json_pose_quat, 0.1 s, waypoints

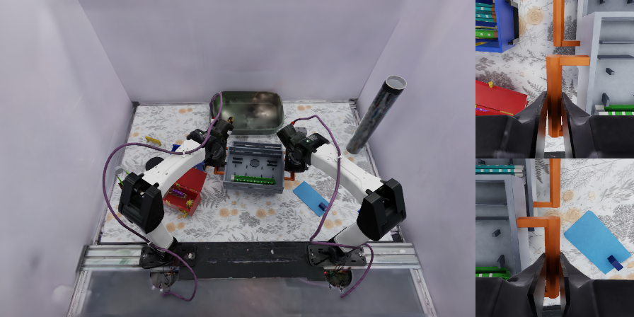R 287 -158 140, 44 -8 -89, -11 -99 3, 15. L 312 127 141, 45 -3 -89, -10 -100 -2, 15. Camera -196 38 975, 54 1 -84, 0 -100 -1
{"right": {"position": [0.287, -0.158, 0.140], "rotation": [0.028, 0.972, -0.048, 0.229], "gripper": 0.015}, "left": {"position": [0.312, 0.127, 0.141], "rotation": [0.002, 0.972, -0.049, 0.231], "gripper": 0.015}}

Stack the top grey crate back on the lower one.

{"right": {"position": [0.336, -0.162, 0.153], "rotation": [0.019, 0.966, -0.052, 0.252], "gripper": 0.000}, "left": {"position": [0.363, 0.117, 0.152], "rotation": [0.010, 0.967, -0.054, 0.249], "gripper": 0.000}}
